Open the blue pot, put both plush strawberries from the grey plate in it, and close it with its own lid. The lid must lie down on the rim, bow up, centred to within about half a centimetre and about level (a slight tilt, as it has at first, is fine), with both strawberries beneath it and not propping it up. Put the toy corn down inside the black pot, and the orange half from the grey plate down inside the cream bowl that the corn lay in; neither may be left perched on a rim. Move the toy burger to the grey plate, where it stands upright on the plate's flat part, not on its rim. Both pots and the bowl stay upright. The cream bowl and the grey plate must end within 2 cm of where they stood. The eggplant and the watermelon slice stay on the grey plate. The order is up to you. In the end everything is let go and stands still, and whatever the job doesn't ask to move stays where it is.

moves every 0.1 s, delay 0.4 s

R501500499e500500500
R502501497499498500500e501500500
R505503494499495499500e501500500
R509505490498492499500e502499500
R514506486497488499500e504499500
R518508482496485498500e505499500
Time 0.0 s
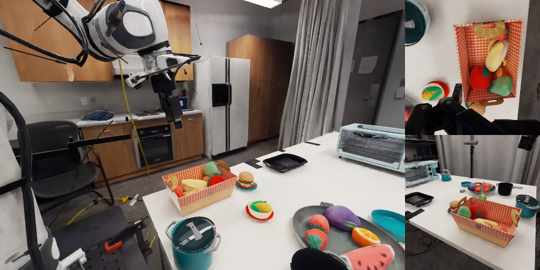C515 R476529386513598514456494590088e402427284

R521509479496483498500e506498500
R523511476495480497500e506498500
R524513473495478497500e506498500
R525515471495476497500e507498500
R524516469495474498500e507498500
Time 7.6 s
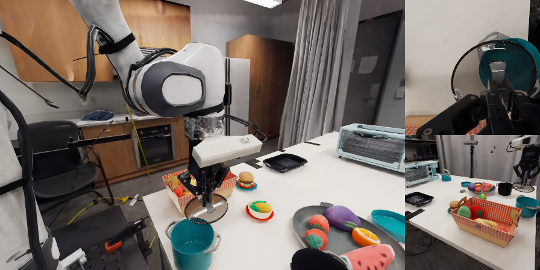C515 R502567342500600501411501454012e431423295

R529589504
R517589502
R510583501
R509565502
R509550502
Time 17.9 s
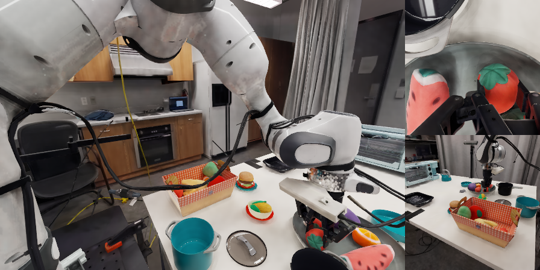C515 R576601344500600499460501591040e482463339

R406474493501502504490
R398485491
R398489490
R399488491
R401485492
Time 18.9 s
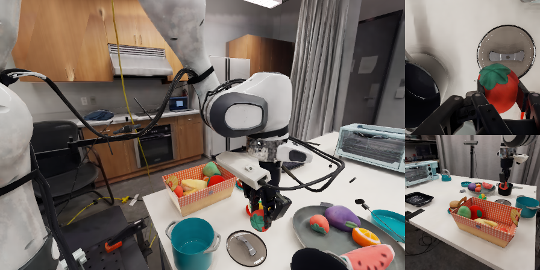C515 R530581339499600496458503590040e453432323

R438482501506504499490
R455483500505504498490
R478486498503504498490
R494489496501504498490
R505492495499504498490
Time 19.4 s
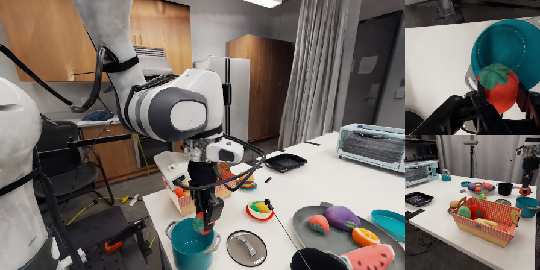C515 R494579337498600496456503590040e440424296

R510494494497503498490
R511495493496503498490
R512496493496503499490
R512496495497502499490
R510496497
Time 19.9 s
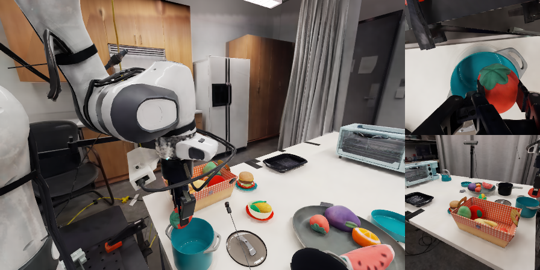C515 R483576339498600503457497590040e432424282

R507498499
R503499500
hold
hold
hold
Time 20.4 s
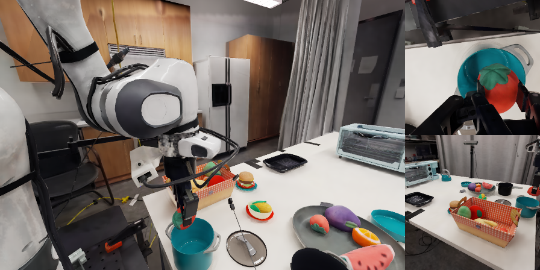C515 R486575337499600500459500591040e431424282

hold
R498515500
R497529500
R497545501
R496558500
R500556497
R506551493497498497490e536521608
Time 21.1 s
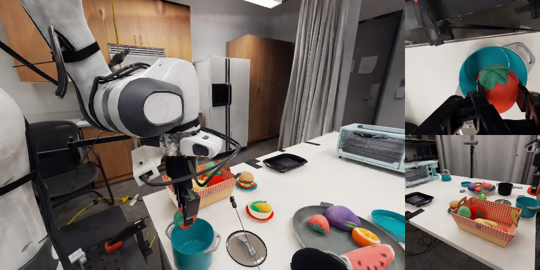C515 R486575337499600499459500591040e432424284

R508544492497498496490e534523589
R507540491497498496490e538525571
R505533489498498497490e534522551
R504526489498498498490e530518534
R505517491498498499490
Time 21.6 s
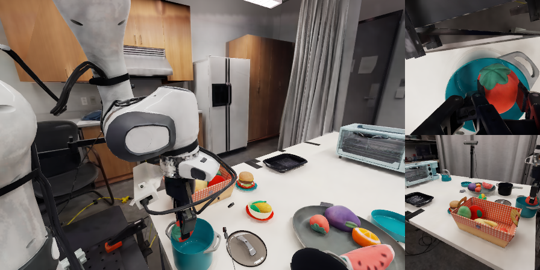C515 R484588340497600502461497592040e441425306

R508509492
R509503493499499497490
R508501493499500497490
R508500492499500497490
R507501492
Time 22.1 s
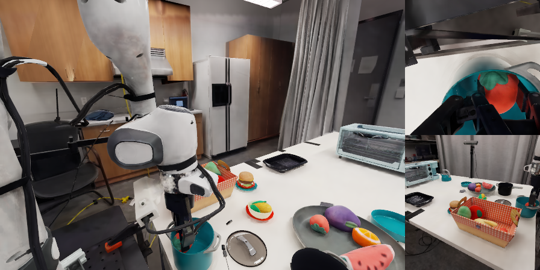C515 R483596339497600500459498591040e448429321

R505501493
R503501495
R502501497
hold
hold
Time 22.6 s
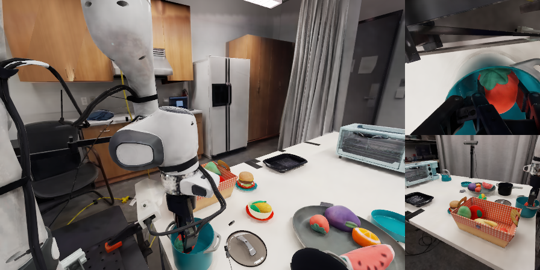C515 R485597338499600500459500591040e449430322

hold
hold
hold
hold
hold
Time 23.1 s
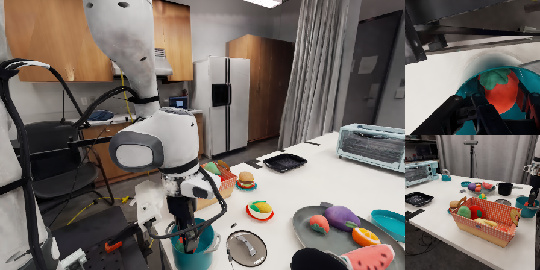C515 R485597337499600499459501591040e450430322

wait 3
R499499500500500500514
R499499500500500500512
R499499500500500500512
R499499500500500500506
R499485500
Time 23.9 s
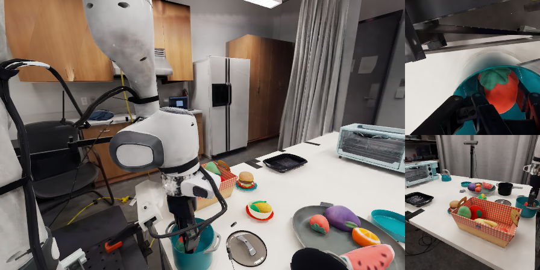C515 R485597337500600499459501591040e450430323

R502478500
R496472501e472480451
R494451504e462473405
R493433503503502502500e445474377
R509422501503505502500e441479374
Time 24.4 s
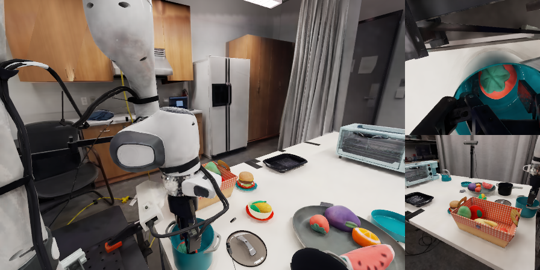C515 R487596336501600498458502591051e449430322

R528412498502508501500e440485381
R548419495502523499500e454491413
R560435496502537498500
R567462497500542499500
R573483499498542500500
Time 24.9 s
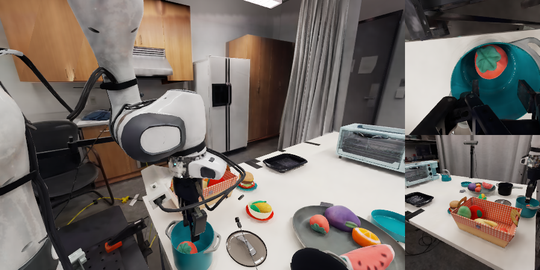C515 R490586339498600498457501591051e442425308

R581495500496540502500
R587501501495540503500
R591504501494539503500
R592504503494539503500
R592504504494539503500
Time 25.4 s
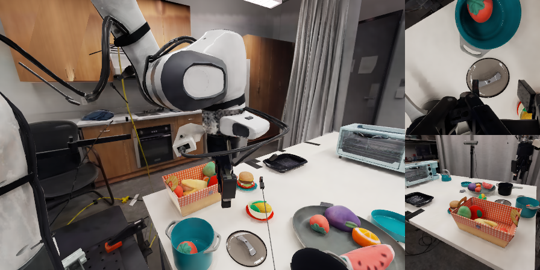C515 R513564340501600505500495600051e435423292

R592503504495540503500
R592503503496540503500
R592503503497540503500
R586503503497537504500
R580504503497534504500
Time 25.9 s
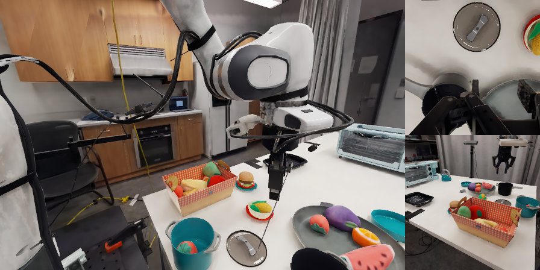C515 R545562342502600504549496587051e451428312

R566505503497528504500
R554505502498523503500
R534506501498515503500
R519505499499509503500
R508504498499506503500
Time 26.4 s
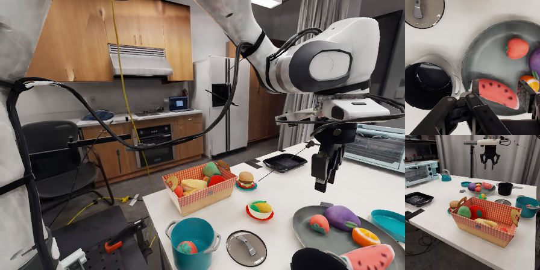C515 R576560343502600502583497556051e467441327

R503502497500504503500
R501501497500503503500
R500501496500503503500
R500502497500502503500
R500502498
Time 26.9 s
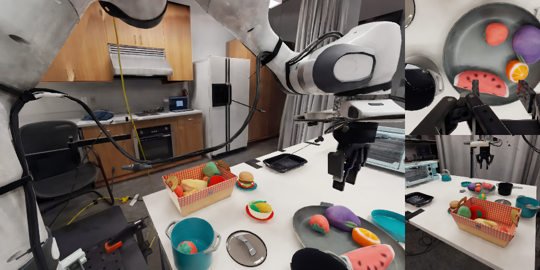C515 R587561344502600500590498544051e475449331

R500502500
R500502502
R499501503
R499500503
hold
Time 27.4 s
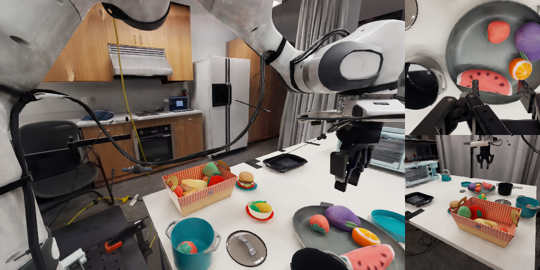C515 R587561343499600500591501541051e476450331

hold
hold
hold
hold
hold
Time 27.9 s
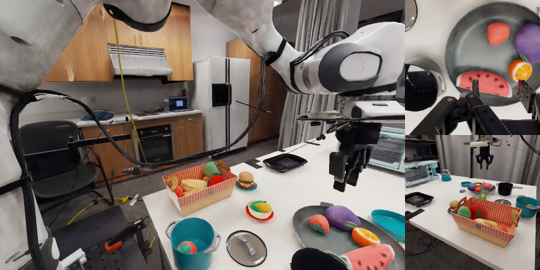C515 R587561344499600500591501541051e476450331

hold
R499505502500491499518
R499511505500482499518
R500521508500469499516
R502528509500459499507
R503535508499451498500
R505539508499447497500
R506540509498445497500
R506539510498444497500
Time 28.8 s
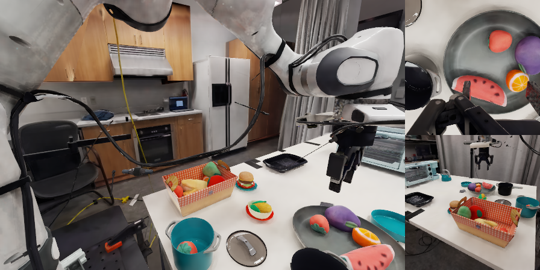C515 R586564347498600502582501557069e477451331

R507538511499444497500
R508538512499444497500
R509538511499444497500
R509538511499443497500
R509537510499450497500
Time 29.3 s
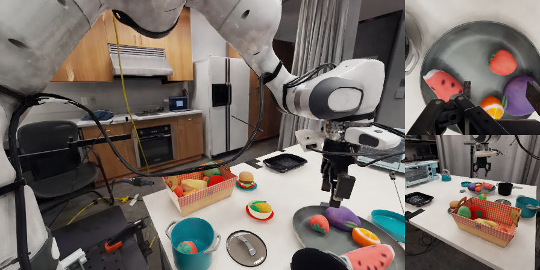C515 R585577352497600501531500595069e482456330

R509536508499456497500
R509537505499471497500
R508538503499482497500
R508534500499490497500
R508529499499493497500
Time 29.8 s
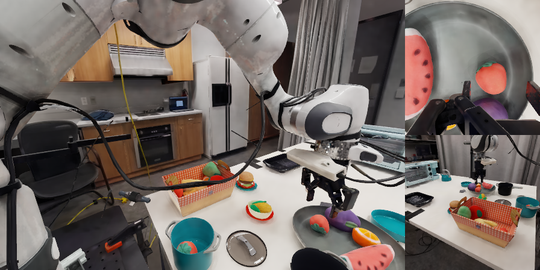C515 R584589357497600501466498594069e488462329

R508520499499495496500
R508512499499495496500
R507506500499496497500
R506504500499496497500
R505504499499496497500
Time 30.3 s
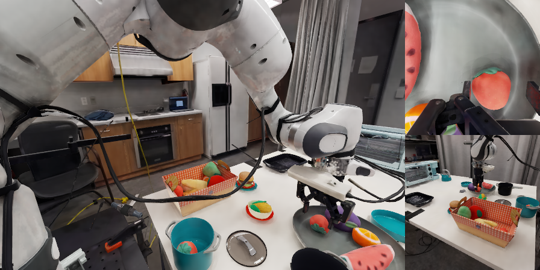C515 R585600358497600501450498587069e491469329

R504505498499496498500
R503505498499497498500
R502504499
R502503499
hold
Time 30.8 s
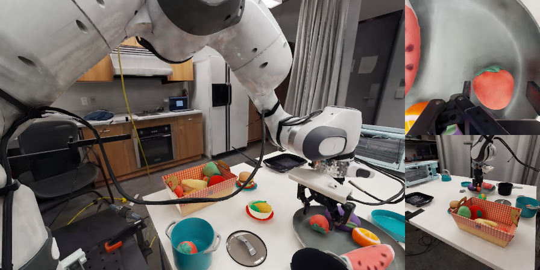C515 R586601358498600501449499586069e492470329

hold
hold
hold
R500498500500500500460
R499499500499500500460
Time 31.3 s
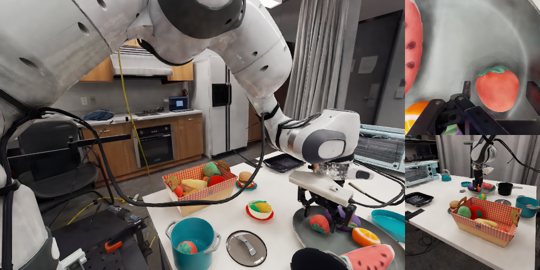C515 R587603358500600500447500585069e492471330

R499499500499500500460
R499499500500500500460
R499498500500500500460
R499498500500500500460
R499485500500500500460
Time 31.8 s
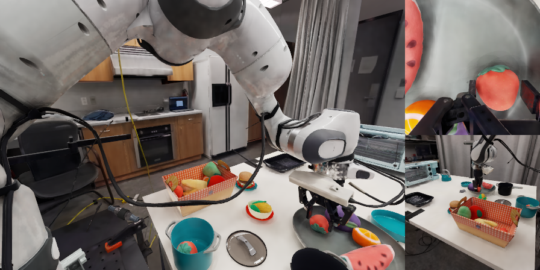C515 R587603358500600500447500585053e492471330

R498471500500500500460
R488452498
R476437495
R450440488499502502490
R427448482498504503490
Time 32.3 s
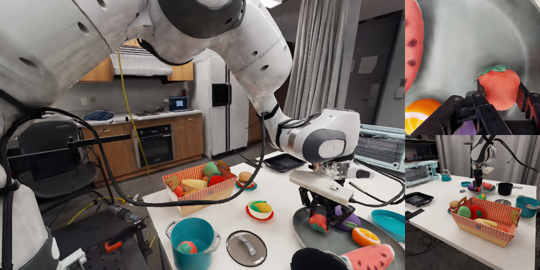C515 R587602358501600500447500585039e492469329

R408465478498505503490
R399477476499506502490
R396485475499506501490
R396487473499506501490
R398486473500506500490
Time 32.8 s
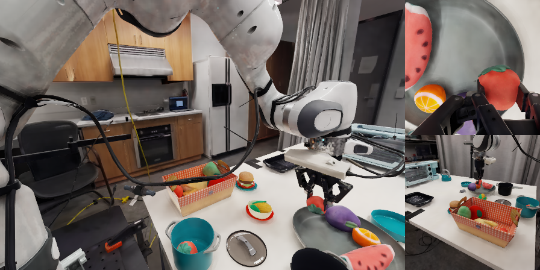C515 R580585358501600501447500585039e483456327

R400485474500506500490
R401484475500506499490
R401484476501506499490
R402484477501506499490
R403484477502506499490
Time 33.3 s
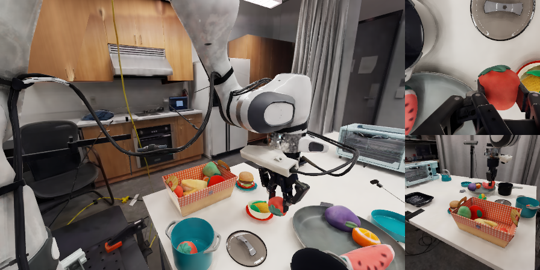C515 R547581352499600499451500587039e466438322

R410485479502506499490
R417486481503505499490
R432487484503505499490
R445489488503504499490
R464491493502504499490
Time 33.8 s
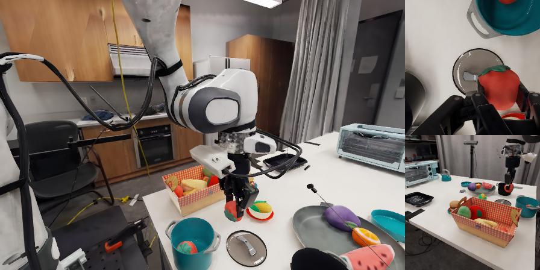C515 R515578345499600497455502589039e448427311

R478493496502503499490
R488496498501503499490
R493498498
R494499498
R494499498
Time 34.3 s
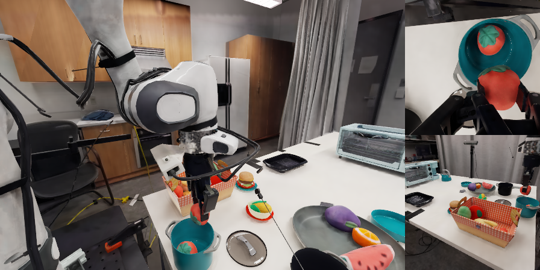C515 R495575341499600499457501590039e434423299

R495499498
R497499498
R499499499
hold
hold
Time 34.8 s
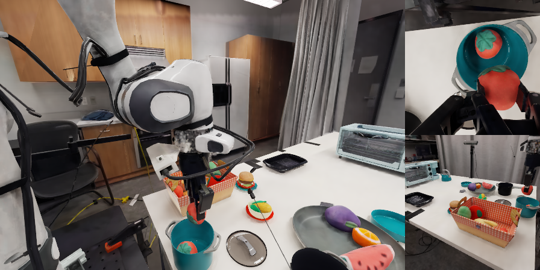C515 R493575341499600499458501591039e431423297

hold
hold
hold
hold
R502515500
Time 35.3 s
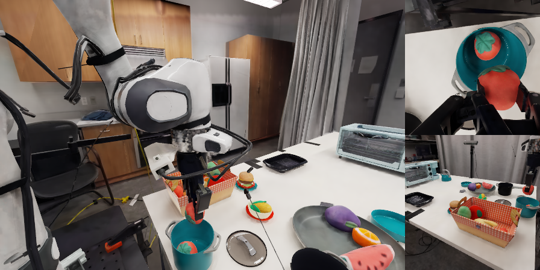C515 R492574341500600499459500591039e431422296

R503528500
R502545500
R502558499
R502557499
R503551499498498502490
R505540501498497501490
R507531502
